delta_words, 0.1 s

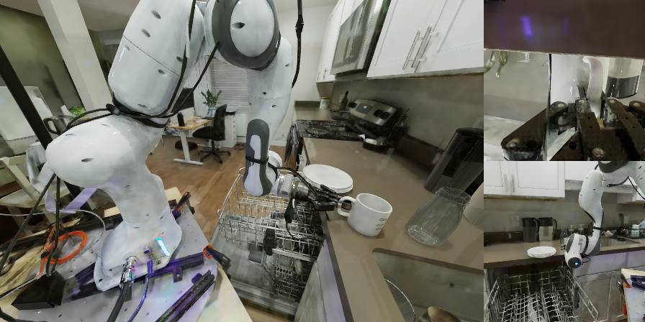R 341 348 379, 87 0 -49, 49 2 87, 14. Camera 404, 0 45 89, 100 0 0

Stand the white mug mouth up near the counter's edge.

R down 2 near 6 cw 1 tipright 2 close 14
